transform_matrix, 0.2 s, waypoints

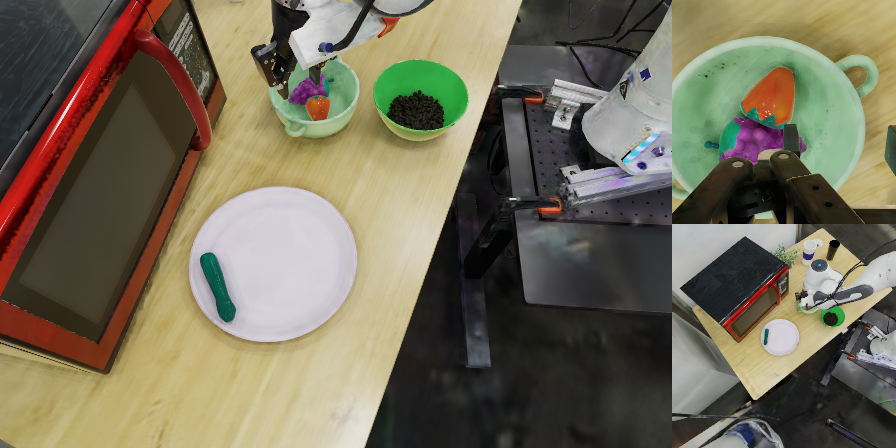R 561 45 114, 9 -2 -100, 78 63 6, 53. Camera 464 547 637, 4 -45 -89, -100 -8 0
matrix: -0.622 0.778 0.089 0.561 0.780 0.625 -0.019 0.045 -0.070 0.057 -0.996 0.114; gripper: 0.053

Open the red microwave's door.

matrix: -0.783 0.597 0.173 0.583 0.604 0.797 -0.020 0.062 -0.150 0.089 -0.985 0.120; gripper: 0.054
